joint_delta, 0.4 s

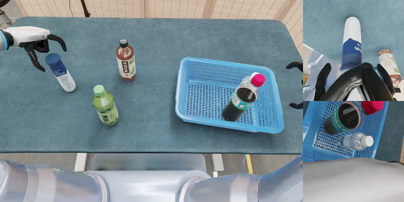R joints 2 -60 1 -97 -94 92 -10, 317 -399 216, 47 32 -83, 83 18 53, 96, tips -16 77 132, -24 158 132, -27 83 82, -42 84 70, -57 82 62. L joints -47 -57 8 -65 111 52 -55, 433 338 164, -27 -50 -83, 89 -46 -1, 93, tips 21 74 134, 32 155 133, 32 80 79, 45 82 66, 61 82 59. Camera -12 -8 666, 51 1 -86, 4 -100 1

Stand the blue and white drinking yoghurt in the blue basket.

L507498496493493498512410t496519485i501477501
